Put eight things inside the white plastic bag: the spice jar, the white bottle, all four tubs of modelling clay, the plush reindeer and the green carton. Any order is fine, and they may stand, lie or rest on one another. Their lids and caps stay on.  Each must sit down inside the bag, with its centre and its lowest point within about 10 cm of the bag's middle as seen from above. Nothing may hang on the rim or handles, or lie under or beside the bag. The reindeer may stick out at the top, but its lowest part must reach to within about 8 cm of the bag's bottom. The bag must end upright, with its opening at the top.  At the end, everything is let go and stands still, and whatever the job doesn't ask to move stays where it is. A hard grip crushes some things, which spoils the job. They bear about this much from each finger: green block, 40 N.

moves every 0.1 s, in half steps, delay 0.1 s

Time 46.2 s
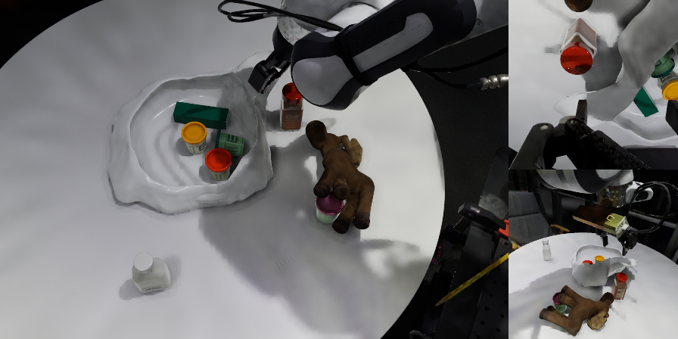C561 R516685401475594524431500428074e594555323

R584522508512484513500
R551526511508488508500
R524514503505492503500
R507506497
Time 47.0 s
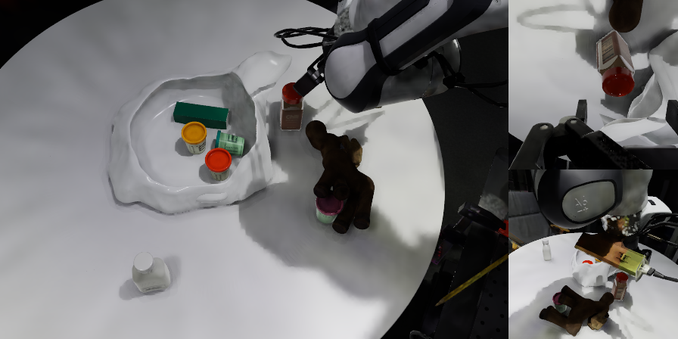C561 R527690404468591528435500424074e600554329

R501492494
R503492495
R503492495
R503492495
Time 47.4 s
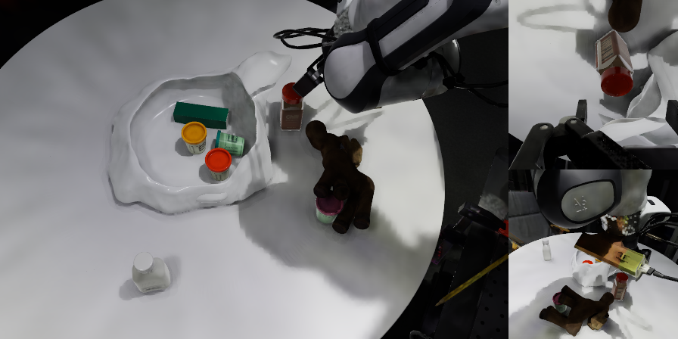C561 R527690403468591528436500423074e600554329

R503494495
R503496495
R503498495
R501500496
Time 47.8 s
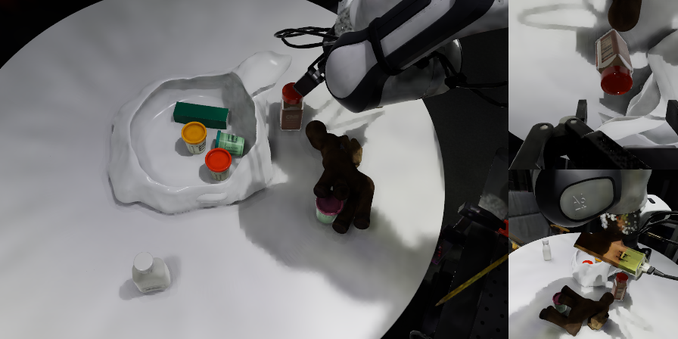C561 R527689403468590528436500423074e600554329

hold
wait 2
R482532515
R467562530498498500500
R459588538
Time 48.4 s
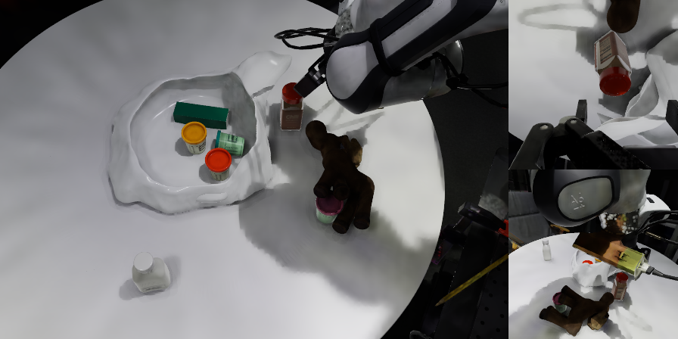C561 R527689402468591527436500423074e600554329

R452606549500498500500
R456604550
R459598548
R464580541
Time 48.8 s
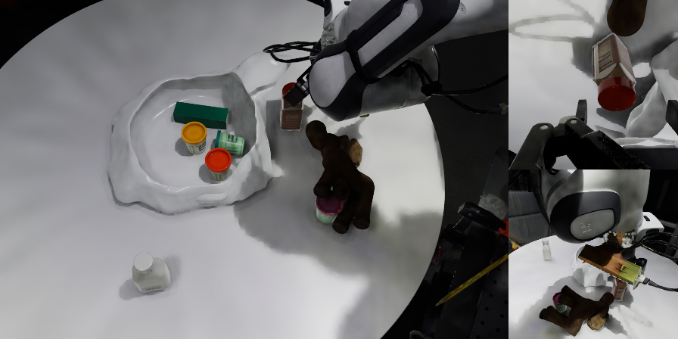C561 R522702406468591526437500422074e594562337

R467564538
R480544524502498502460
R493530515502498502460
R497520512502498502460
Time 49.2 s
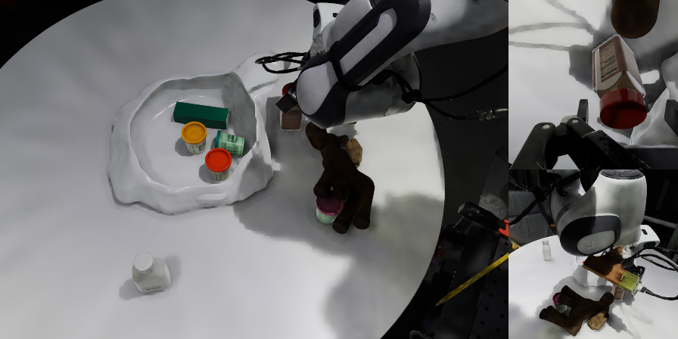C561 R520708407468591526437500422063e590567342

R497516512502500502460
R497514512502500502460
R496516509502500500460
R496516509502498500460
